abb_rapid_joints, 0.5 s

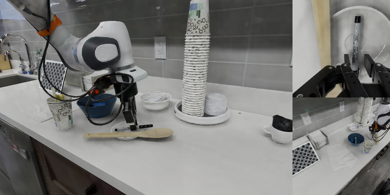R joints -15 19 1 -122 -9 147 49, 577 -157 34, 7 -9 -99, 82 58 0, 30. Camera 142 -562 346, 74 58 -33, 60 -80 -5
MoveAbsJ [-15.3,19.4,1.0,-122.0,-9.0,146.7,48.7], vmax, fine, tool0;
g_MoveTo 29.9;

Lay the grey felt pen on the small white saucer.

MoveAbsJ [-15.2,9.0,2.1,-121.2,-7.3,135.0,47.8], vmax, fine, tool0;
g_MoveTo 73.5;
